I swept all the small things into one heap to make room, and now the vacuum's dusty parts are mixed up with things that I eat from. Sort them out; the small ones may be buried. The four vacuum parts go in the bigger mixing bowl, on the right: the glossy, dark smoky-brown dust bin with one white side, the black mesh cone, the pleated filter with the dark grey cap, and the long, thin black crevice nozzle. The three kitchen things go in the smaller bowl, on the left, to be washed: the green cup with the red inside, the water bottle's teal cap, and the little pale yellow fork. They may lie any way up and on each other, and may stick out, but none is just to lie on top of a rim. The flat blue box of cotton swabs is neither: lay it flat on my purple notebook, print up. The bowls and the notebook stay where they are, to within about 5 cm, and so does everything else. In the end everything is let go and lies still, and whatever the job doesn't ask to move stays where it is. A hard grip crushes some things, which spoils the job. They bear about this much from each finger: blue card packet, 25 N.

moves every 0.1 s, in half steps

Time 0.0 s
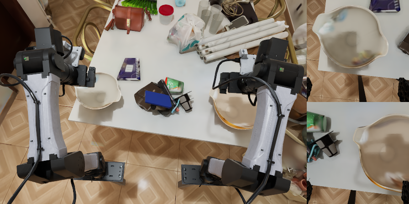C563 R574639336500589545600502497094 L438640342503590544600500494094

R483510505498486501500
R464518512494474500500
R445530517490460501500
R434536523490452501500
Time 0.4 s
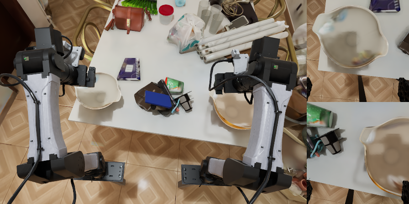C563 R570641337497590543600501506094 L438640342503590544600500494094

R431538521488448503500
R429536522490446503500
R427534522493446504500
R425534521493444504500
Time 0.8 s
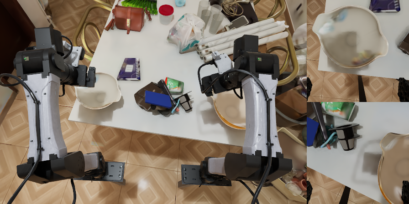C563 R560647340487593534595502531094 L438640342503590544600500494094

R425536521493444506500
R425536523493444506500
R423536521494444508500
R423536521494444508500
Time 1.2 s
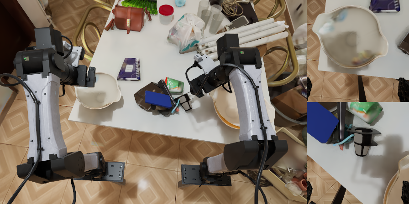C563 R550653343478594525583505555094 L438640342503590544600500494094

R423532521494444510500
R423530521495444512500
R421524522497444513500
R419518522499444513500
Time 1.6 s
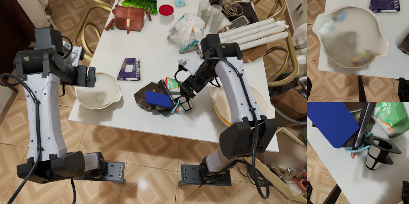C563 R538662347470595510563512577094 L438640342503590544600500494094

R417516523500444515500
R417518523498444515500
R419522521496444516500
R421522516494446516500
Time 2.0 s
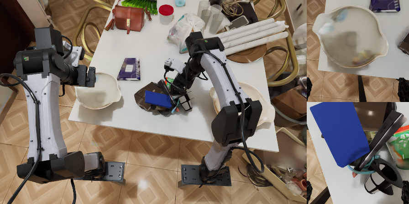C563 R526667352464593501539514591094 L438640342503590544600500494094

R441512506496458516500
R449508497494464514500
R455504494493466512500
R453504494491468513500
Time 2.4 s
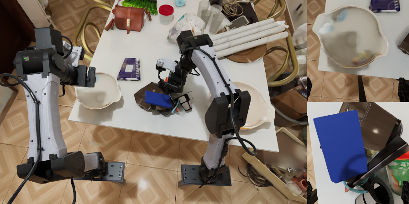C563 R519670357461592496522514597094 L438640342503590544600500494094

R456510485489472511500
R465508479486476510500
R471504479486480508500
R474500480488482508500
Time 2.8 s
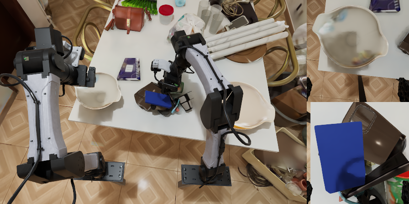C563 R514672358460591492511514598094 L438640342503590544600500494094

R476500480486484508500
R475502476485484506500
R475502478483484507500
R480500474485488506500
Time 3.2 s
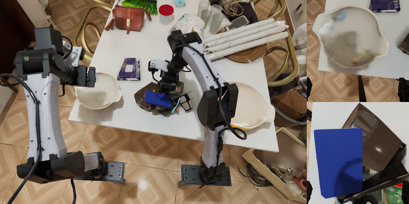C563 R512673359459591489505514599094 L438640342503590544600500494094

R486498473485492506500
R492496471485494504500
R492496471485496504500
R492496471485496504500
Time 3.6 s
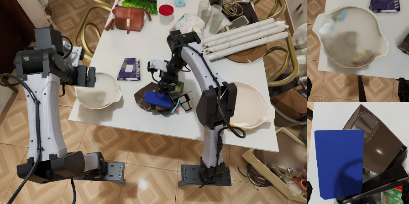C563 R511673359459590488503515599094 L438640342503590544600500494094

R493496473485498504500
R494496477487498504500
R495498483490498503500
R497498488494498500500
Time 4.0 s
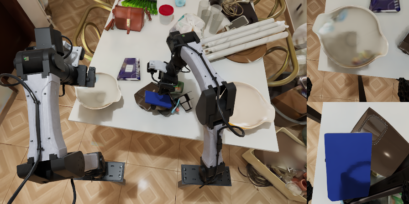C563 R510673356458589483501520598094 L438640342503590544600500494094

R500498494
hold
hold
hold
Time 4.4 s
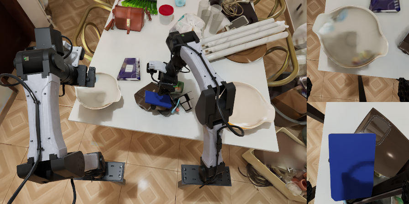C563 R510673355458589481501521598094 L438640342503590544600500494094

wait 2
R490528492493498496500
R481550484485494492500
R481554483485494492500
R482558480487496491500
R489552482492500494500
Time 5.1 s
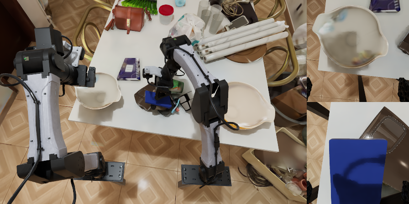C563 R506680352461588472497529596094 L438640342503590544600500494094

R489550489496502495500
R489540499
R489532505506504498500
R489528505506504498500
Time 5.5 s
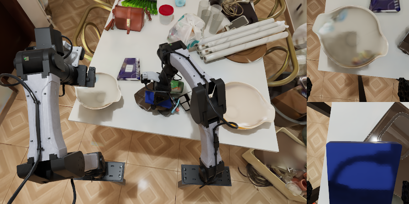C563 R505685350463588469497532595094 L438640342503590544600500494094

R493524504506504498500
R491520505506504498500
R493518504506506498500
R495514505506506498500
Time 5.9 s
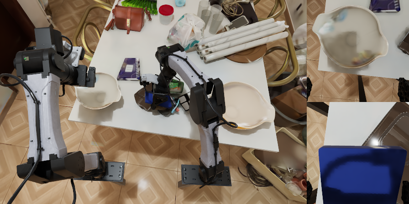C563 R504688349463588469497532595094 L438640343503590544600500494094

R495514504506506498500
R495514504506504500500
R495510504506504500500
R497504505506504500500
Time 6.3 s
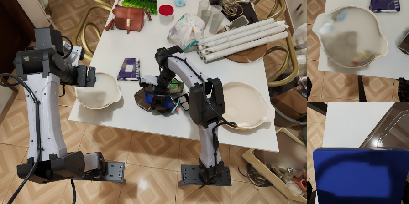C563 R503690349463588469497532595094 L438640343503590544600500494094

R498504507506504500500
R498502507506504500500
R498502507506504500500
R498502507508504500500
R498502507506504500500
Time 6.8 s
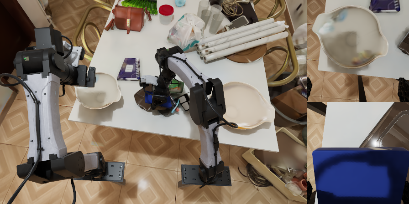C563 R503690349463588470498531595094 L438640343503590544600500494094

R498502507506502498500
R498502507
hold
hold
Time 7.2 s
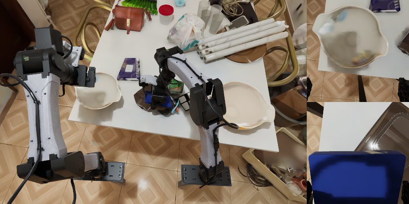C563 R502690349462588472499530596094 L438640343503590544600500494094

R504500499
R504500499
R504500499
R504500499
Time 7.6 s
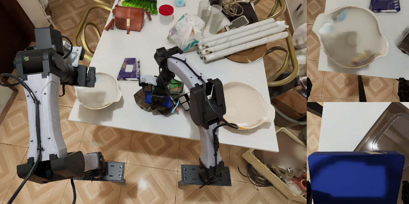C563 R502691350462588472498529596094 L438640343503590544600500494094

R506500498
R504500499
R504500499
hold
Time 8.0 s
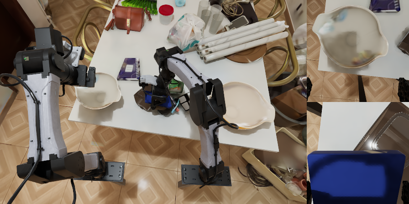C563 R503691350463589473499529596094 L438640343503590544600500494094

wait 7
R501498498498500501495
R501498498498500501495
R499498498498500501494
R499498496498500501494
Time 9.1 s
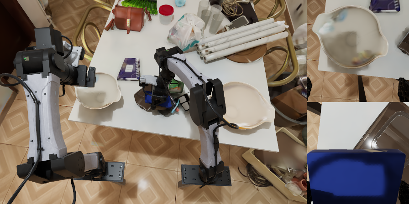C563 R503691350464589473499529596087 L438640343503590544600500494094

R499498496498500501494
R499498496498500501494
R499498496498502501494
R499498496498500501494
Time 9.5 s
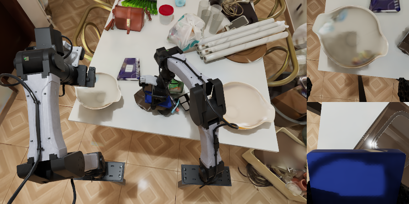C563 R503691350464589473499529596080 L438640343503590544600500494094

R499498498499500502494
R499498498499500502494
R499498498499500502495
R497498497499500502495
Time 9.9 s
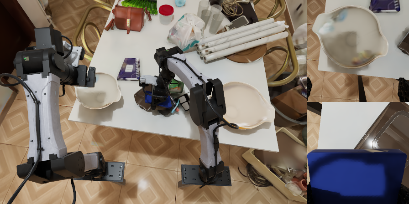C563 R503691350464589473499529596077 L438640343503590544600500494094

R497498497499500502507
hold
hold
hold
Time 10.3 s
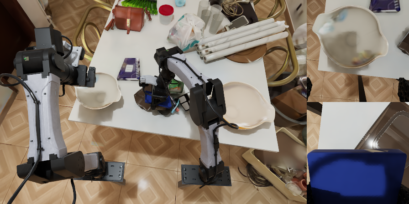C563 R503691349463589472499529596077 L438640343503590544600500494094

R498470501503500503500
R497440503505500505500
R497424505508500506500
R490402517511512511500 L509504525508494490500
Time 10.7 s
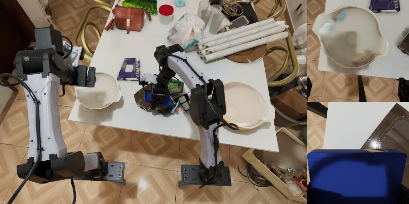C563 R502686349462588472498529596077 L438640343503590544600500494094

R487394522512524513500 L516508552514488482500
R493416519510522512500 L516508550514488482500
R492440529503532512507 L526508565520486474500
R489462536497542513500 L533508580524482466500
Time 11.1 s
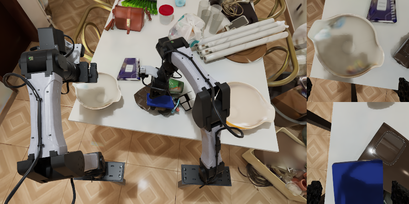C563 R501676351456587478507528596073 L440642349506587549600492501094

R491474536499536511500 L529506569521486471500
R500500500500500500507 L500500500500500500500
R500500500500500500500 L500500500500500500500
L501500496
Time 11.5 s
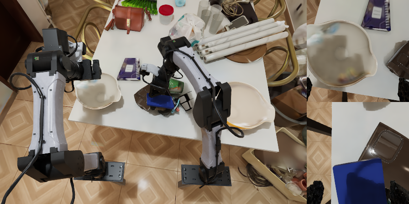C563 R501675351453586478513532594070 L442643352510585551599487504094

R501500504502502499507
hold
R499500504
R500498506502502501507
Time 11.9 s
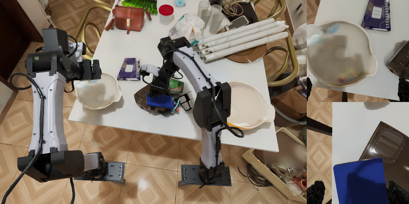C563 R501676351453586477513532594067 L442643352510585551599487504094

R500498506
R500498506
R497496505502500501514
R497496505
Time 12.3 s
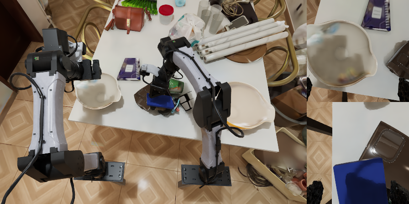C563 R501676351453586477513532594075 L442643352510585551599487504094

R497496505502500501494
R499498504502500501494
R499498504502500501494
R497498505
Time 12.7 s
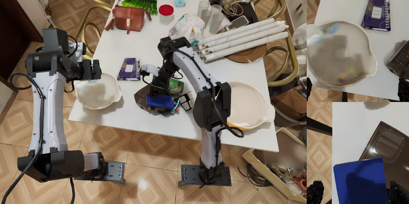C563 R501676351453586477513532594070 L442643352510585551599487503094

R497498505502500499495
R497498505
R499496504
R500498506
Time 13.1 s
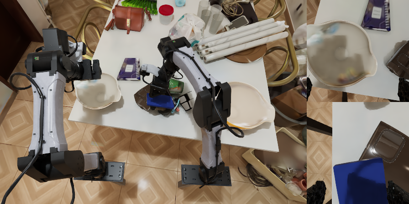C563 R501676351453586477513532594066 L442643352510585552599487503094

R499498504
R499498504
hold
hold
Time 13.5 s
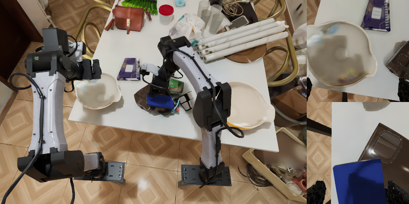C563 R501675351453586478513531594066 L442643352510585552599487503094

hold
R502504499
R502504499
R518510499504494493527
R533518499508486485527
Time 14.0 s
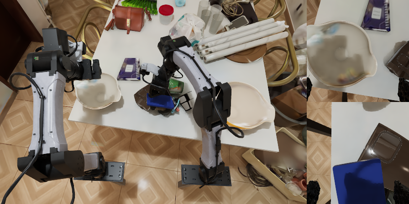C563 R501675351453586478513531594078 L442643352510585552599487504094

R548524499511478478514
R559528496511472474500
R567530494509470473500
R572532490506468469500
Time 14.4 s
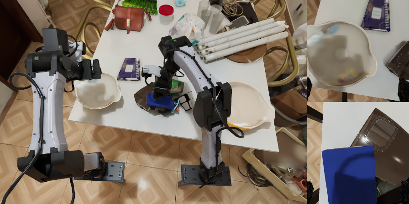C563 R507677353463591481505522597092 L442643352510585552599487504094

R570538485502468468500
R567544479497468468500
R553558473486474471500
R538568467478482473500
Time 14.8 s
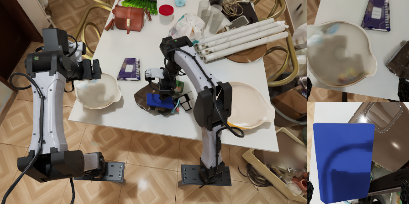C563 R512680353475595482496518598092 L442643352510585552599487504094

R530566465475488478500
R523562464476490482500
R520554466479492485500
R516548469482492486500
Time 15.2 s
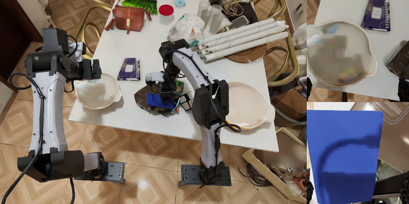C563 R514685352479595477496523597092 L442643352510585552599487504094

R514550469482492488500
R511550472485492490500
R511552474487494489500
R509546479489494491500
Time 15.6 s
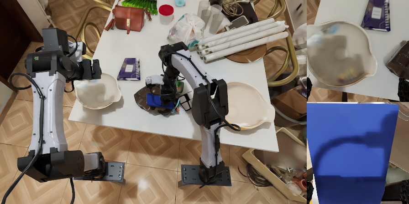C563 R515688349481594473496527596092 L442643352510585552599487504094

R508546483492494492500
R506544484492494492500
R506542484492494492500
R506536486492494492500
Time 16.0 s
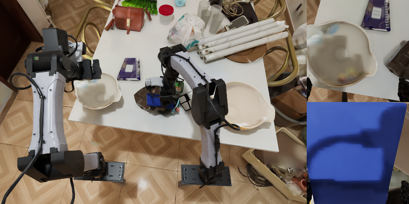C563 R514690349481594472496527596092 L442643352510585552599487504094

R509534487492496492500
R511534487492496492500
R511532487492496492500
R510532485492496492500
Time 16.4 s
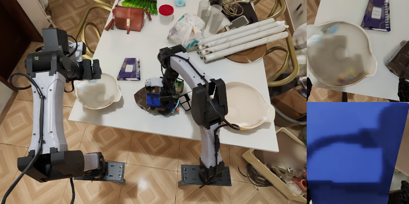C563 R514691349481594472495528596092 L442643352510585552599487504094

R509528487492496492500
R506518492495496495500
R503506497
hold
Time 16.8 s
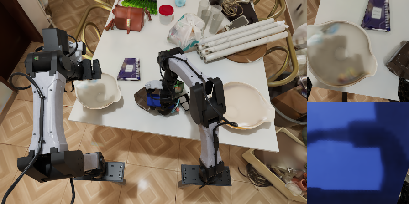C563 R515695347485594469495531595092 L442643352510585552599487504094

hold
hold
R501498498500500500495
R501498498500500500495
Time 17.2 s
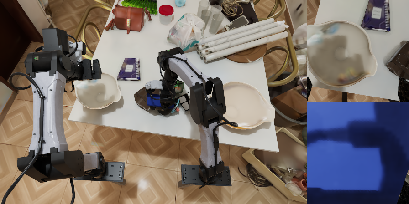C563 R515695347485594468495531595089 L442643352510585552599487504094

R501498498500500500494
R500496500500500500494
R500496500500500500494
R500496500500500500494
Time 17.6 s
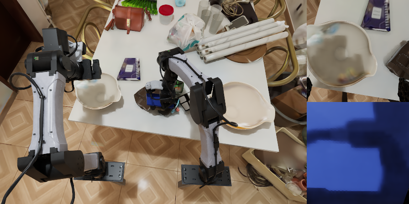C563 R515695347485594468495531595081 L442643352510585552599487504094

R500496500500500500494
R500496500500500500494
R500496500500500500494
R500496500500500500495
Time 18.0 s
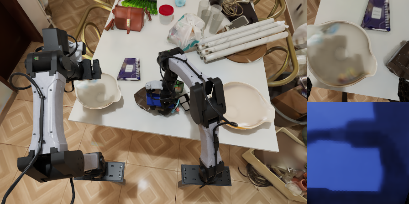C563 R515695347485594468495531595078 L442643352510585552599487504094

R500498500500500500495
R500496500500500500507
hold
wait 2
R501468504504500501500
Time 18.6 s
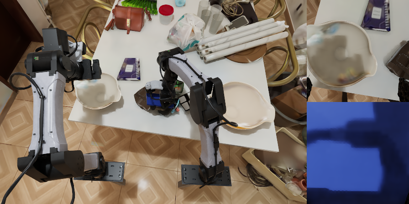C563 R515695347485594468494531595078 L442643352510585552599487504094

R502438506507500504500
R502442506507500504500
R502428501512500507500
R503414495520502511500
